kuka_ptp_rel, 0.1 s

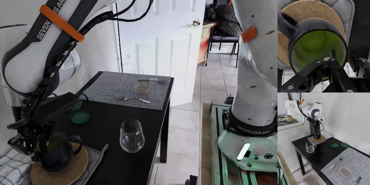R joints 8 25 14 -115 8 144 14, 569 264 119, 0 21 -98, 1 98 21, 28. Camera 171 507 542, 28 -79 -54, -95 -30 -5

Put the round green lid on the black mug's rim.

GRIP(28.4)
